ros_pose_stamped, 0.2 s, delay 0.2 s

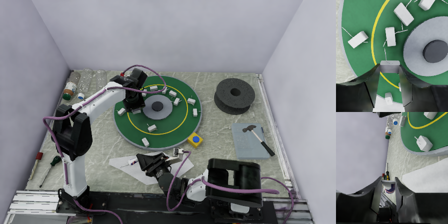R 169 71 115, 85 53 -9, 12 -35 -93, 26. L 416 131 93, 41 13 -90, 37 -93 3, 38. Camera -104 -44 867, 54 2 -84, 3 -100 0
right_pose: {position: {x: 0.1688, y: 0.0711, z: 0.1152}, orientation: {x: -0.701, y: 0.235, z: -0.429, w: 0.519}}
right_gripper: {position: 0.0260}
left_pose: {position: {x: 0.4156, y: 0.1310, z: 0.0934}, orientation: {x: -0.956, y: -0.189, z: -0.221, w: 0.026}}
left_gripper: {position: 0.0382}

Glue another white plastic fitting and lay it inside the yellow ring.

right_pose: {position: {x: 0.1690, y: 0.0710, z: 0.1153}, orientation: {x: -0.701, y: 0.235, z: -0.429, w: 0.519}}
right_gripper: {position: 0.0202}
left_pose: {position: {x: 0.4138, y: 0.1375, z: 0.0608}, orientation: {x: -0.948, y: -0.229, z: -0.214, w: 0.059}}
left_gripper: {position: 0.0000}
